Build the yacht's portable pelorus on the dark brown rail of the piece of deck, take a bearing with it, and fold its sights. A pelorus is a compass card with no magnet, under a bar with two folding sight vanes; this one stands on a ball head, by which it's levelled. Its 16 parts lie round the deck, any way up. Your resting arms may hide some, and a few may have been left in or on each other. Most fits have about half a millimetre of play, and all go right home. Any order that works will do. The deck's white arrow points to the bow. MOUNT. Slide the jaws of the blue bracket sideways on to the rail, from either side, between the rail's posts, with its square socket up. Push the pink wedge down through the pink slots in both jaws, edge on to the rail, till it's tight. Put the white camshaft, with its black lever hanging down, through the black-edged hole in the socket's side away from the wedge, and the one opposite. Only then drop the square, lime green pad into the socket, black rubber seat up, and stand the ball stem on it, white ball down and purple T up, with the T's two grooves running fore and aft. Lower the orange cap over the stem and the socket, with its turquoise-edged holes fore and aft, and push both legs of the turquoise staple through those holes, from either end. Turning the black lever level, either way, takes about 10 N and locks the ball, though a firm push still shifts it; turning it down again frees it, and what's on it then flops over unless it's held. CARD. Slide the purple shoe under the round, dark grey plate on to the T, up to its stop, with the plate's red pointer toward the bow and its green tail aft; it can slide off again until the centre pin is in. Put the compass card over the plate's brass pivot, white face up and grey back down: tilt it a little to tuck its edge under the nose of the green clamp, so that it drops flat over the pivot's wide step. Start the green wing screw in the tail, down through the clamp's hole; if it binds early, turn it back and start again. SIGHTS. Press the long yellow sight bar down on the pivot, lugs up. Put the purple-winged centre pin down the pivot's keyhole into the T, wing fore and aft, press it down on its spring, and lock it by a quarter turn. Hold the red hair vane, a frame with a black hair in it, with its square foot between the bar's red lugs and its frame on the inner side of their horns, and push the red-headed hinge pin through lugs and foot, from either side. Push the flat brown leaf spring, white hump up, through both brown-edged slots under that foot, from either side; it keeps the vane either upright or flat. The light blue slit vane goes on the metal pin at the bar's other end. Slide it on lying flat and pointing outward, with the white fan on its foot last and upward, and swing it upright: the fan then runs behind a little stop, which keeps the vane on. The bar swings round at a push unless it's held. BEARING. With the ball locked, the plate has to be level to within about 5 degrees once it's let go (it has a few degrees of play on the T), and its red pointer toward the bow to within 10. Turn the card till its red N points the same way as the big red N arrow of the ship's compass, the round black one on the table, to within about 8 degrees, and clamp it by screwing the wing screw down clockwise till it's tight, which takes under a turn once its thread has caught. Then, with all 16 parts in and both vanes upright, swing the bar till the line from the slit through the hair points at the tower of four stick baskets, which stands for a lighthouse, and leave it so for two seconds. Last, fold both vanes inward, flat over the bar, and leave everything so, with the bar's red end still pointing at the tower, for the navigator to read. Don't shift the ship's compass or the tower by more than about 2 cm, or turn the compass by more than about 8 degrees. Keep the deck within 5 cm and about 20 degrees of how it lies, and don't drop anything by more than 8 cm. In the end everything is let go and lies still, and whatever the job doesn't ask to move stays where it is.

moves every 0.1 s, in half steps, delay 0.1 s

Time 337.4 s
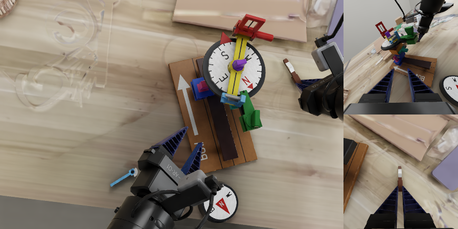C578 R594709302476586544588500548013e652629227 L532681271552535578567540437041e443622232

R501508497
R501506497
R501506497
R502504499
hold
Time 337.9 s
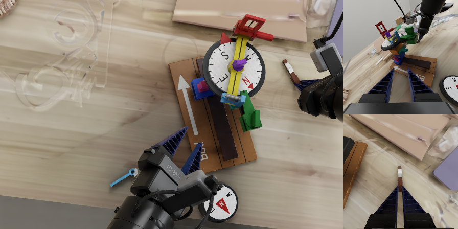C578 R594710302476586544588500548013e652630227 L532681271552535578567540437041e443622232

hold
hold
R500502500501500502514
R500502500501500502508
R502502499500500500506
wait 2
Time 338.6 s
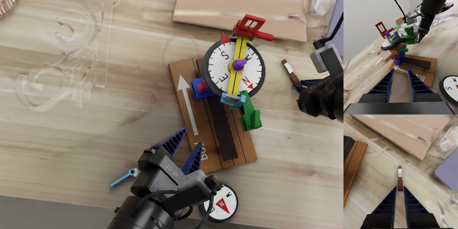C578 R594710302475586544588501548021e652629226 L532681271552535578567540437041e443622232

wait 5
R505480491
R509462486
R512448482500498500500
R512444480499494498500
R506464489499494498514
R501486497500498500514
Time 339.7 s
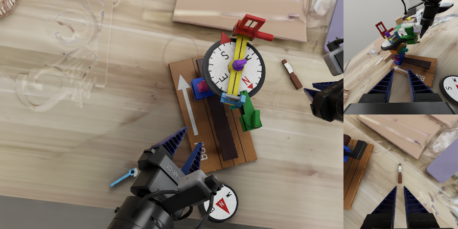C578 R597701298475587543586500550024e657625225 L532681271552535578567540437041e443622232

R500498500500500500508
hold
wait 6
R497514508500502500492
R494526513499502498492
R487530511499500498495
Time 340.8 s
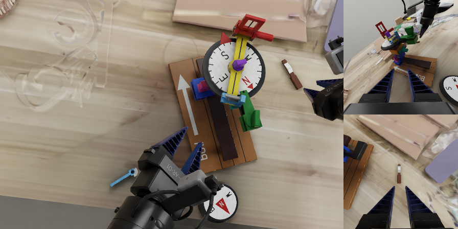C578 R597702299476587543587499550029e657625225 L532681271552535578567540437041e443622232

R488524509
R490520506
R491516504500500500500
R491514504
R489514504
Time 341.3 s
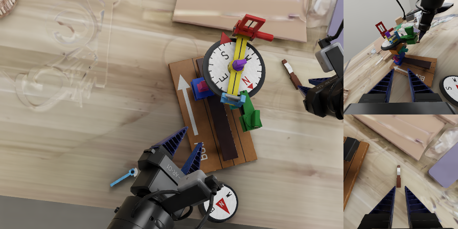C578 R596707301477587544587498550027e654628227 L532681271552535578567540437041e443622232

R491512506
R491512504
R491512504
R492508501
R494504500
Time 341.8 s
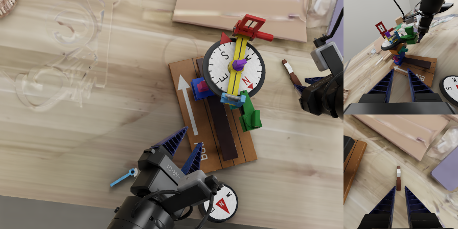C578 R595709303477587543587498549027e652629228 L532681271552535578567540437041e443622232

R493502498
R493502498
R493502498
R493502498
R496500500
hold
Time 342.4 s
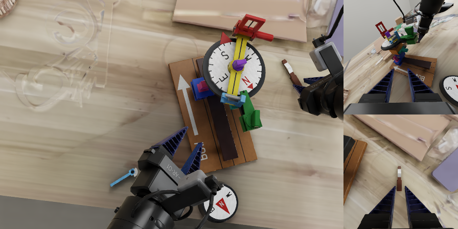C578 R595709303477587543587498550027e652629228 L532681271552535578567540437041e443622232

hold
R497502499496500501500
R497504499
R500502500498502501473
R499502498498500501473
R500502500498500501486
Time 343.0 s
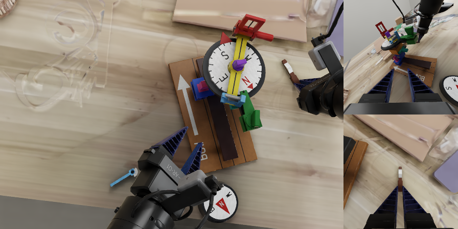C578 R594710303476587542587500550013e651629228 L532681271552535578567540437041e443622232

R502502499498500501488
R502502499498502501488
R502500499500502500488
hold
hold
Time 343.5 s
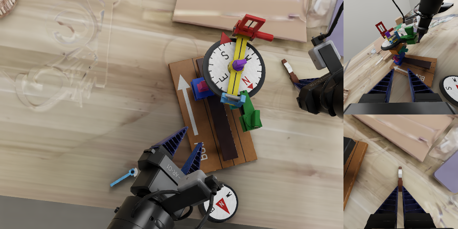C578 R594710303476587542587500549013e651629229 L532681271552535578567540437041e442622233

hold
hold
R501480497 L492488524491506510486
R499458498 L485476549482514520486
R490414506504490500490 L472440580481514516492
R480382508508480499490 L460424589479512513500
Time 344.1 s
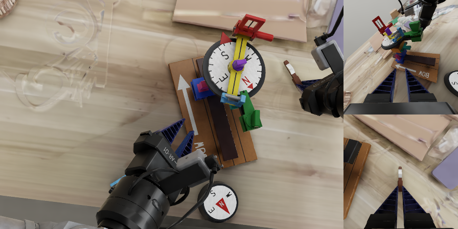C578 R593704301475588540587501550013e653627229 L528680277552548571559539430028e439611238

R470366512514474499490 L451412595483510507500
R464366508514472499490 L450412591484508504500
R459368505516470498490 L448420592480500504500
R456368509518466497490e517436547 L451422593478496504500
R451372507518462497490e511432549 L475460568474466504500
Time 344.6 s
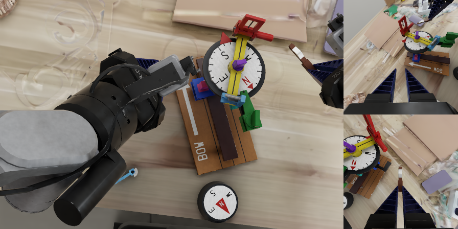C578 R585673301467585541572495569013e658616237 L515663298551565556553527420027e434574244

R451372507520460496490 L496492545465436503500e527522567
R448390505519460499490 L516516519458424504500
R451408507519460499490 L524522508461426505500
R459436505516468498490 L520522513464430506500
R466452507514474499490 L517522517464430506500
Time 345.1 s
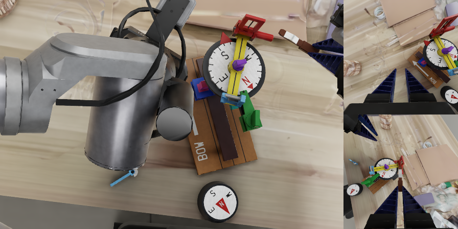C578 R572648301454580539544482588013e659604247 L513665305516585550590508457027e443578261

R477476503508486499490 L527508524464428495500
R491488506 L537494528464428486500e559526545
R497496503 L540482536466428479500e545522532
L545480532464428475500
L543480532464428475500
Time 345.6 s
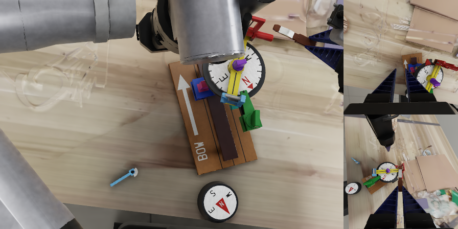C578 R569643301451578538536478591013e657602249 L522666309502598520598494520027e460586276

L545478532464428475500
L543480532465426477500
L545480532464428475500
L544482524461434468500
L539486517460440460500
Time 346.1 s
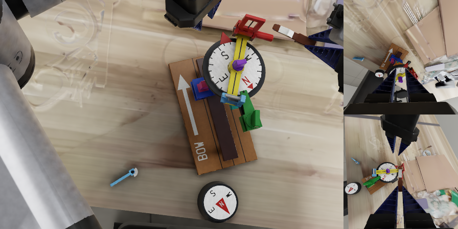C578 R569643301451578539536478591013e657602250 L534660315521597493563492577027e467590280

L534492510459446450500
L533496506459450445500
L526512505469462459500
L526522500479474474500
L525522497490488487500
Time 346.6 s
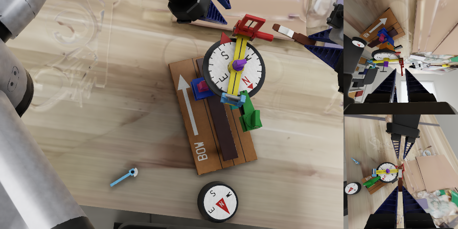C578 R569643302451578539536478591013e657602250 L543659317562576481525504597027e464600276

L516522496
L510512498
L504506499
hold
hold
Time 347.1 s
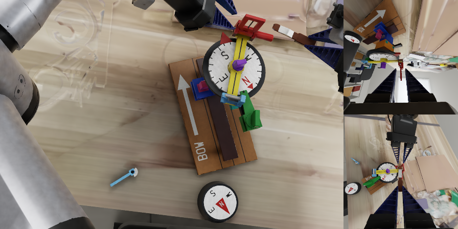C578 R569643302451578539536478591013e657602250 L546663316566573481521506598027e465604275

L506508498
L509516496498502501500
L509518494
L505512496
L504508499498500501500
L506510498
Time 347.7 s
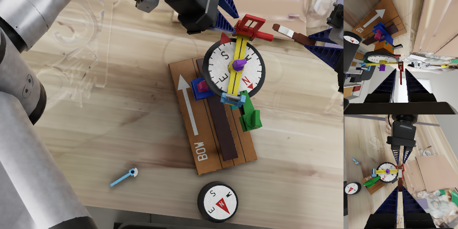C578 R569643302451578539536478591013e657602250 L548665315565573480522507597027e466605275

L506510498
L507508497
L507508497
L504506499500500500494
L501502497500500500494
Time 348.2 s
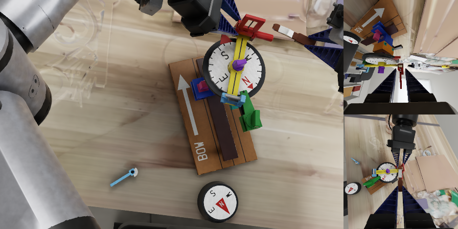C578 R569643302451578539536478591013e657602250 L549667315565573480522507597026e467606276

L500500500500500500489
L500500500500500500489
L500500500499500503490
L500500500500500500491
L500500500500500500494
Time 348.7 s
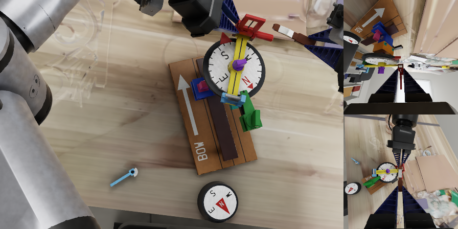C578 R569643302451578539536478591013e657602249 L549667315565573480522508597017e468606276

L500500500500500500494
L500500500500500500504
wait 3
R512526504493496503490
R524550508485492506490
R552586518477492507490
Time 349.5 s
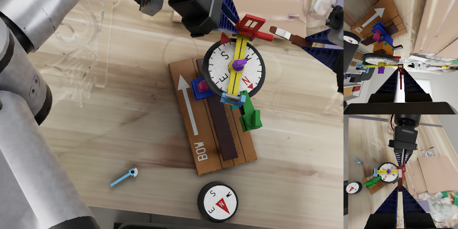C578 R569646302448578534533481593013e657603249 L549667315565573480522507597017e468606276

R561604523473490508490
R557614529468490506490
R536610531466488507490
R501566523478494504490
R475524518492502501490
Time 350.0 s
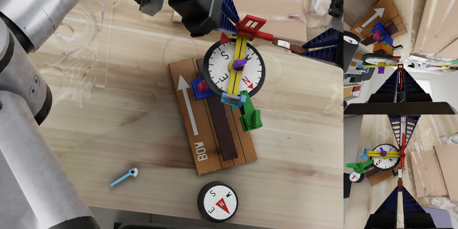C578 R579670307440580509522506597013e655610247 L549667315565573480522507597017e468606276

R465498510
R474500506
R488500503
R496500500
hold
